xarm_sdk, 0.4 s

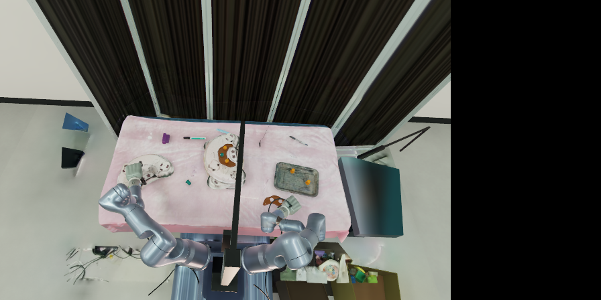R 327 -315 19, 41 34 -85, 64 -77 0, 47, tips -23 88 126, -37 130 140, -40 79 98, -50 82 79, -68 78 74. L 436 470 89, 21 -18 -96, 93 34 14, 96, tips -8 65 137, 4 153 140, 15 78 86, 28 81 72, 46 79 68. Camera -146 24 1382, 51 0 -86, 4 -100 3
right.set_servo_cartesian([327.1, -314.7, 18.6, -179.9, -32.0, 39.5])
right.set_gripper_position(383)
right.move_thumb(-22.7, 88.4, 125.9)
right.move_index(-36.7, 130.4, 140.3)
right.move_middle(-39.8, 78.6, 97.7)
right.move_ring(-50.5, 82.4, 78.7)
right.move_little(-68.2, 78.0, 73.8)
left.set_servo_cartesian([435.9, 469.8, 89.0, 171.7, 13.5, 107.9])
left.set_gripper_position(795)
left.move_thumb(-7.8, 65.1, 137.3)
left.move_index(3.6, 152.9, 140.2)
left.move_middle(14.8, 77.6, 86.3)
left.move_ring(27.6, 80.6, 72.3)
left.move_little(46.0, 78.8, 68.2)

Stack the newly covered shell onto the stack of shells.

right.set_gripper_position(260)
right.move_thumb(-23.0, 87.6, 126.6)
right.move_index(-36.7, 130.7, 140.4)
left.set_servo_cartesian([434.2, 472.1, 77.9, 171.8, 13.8, 107.9])
left.set_gripper_position(776)
left.move_thumb(-7.8, 65.4, 137.2)
left.move_index(3.6, 152.5, 140.3)
left.move_middle(14.8, 77.6, 86.2)
left.move_ring(27.5, 80.6, 72.2)
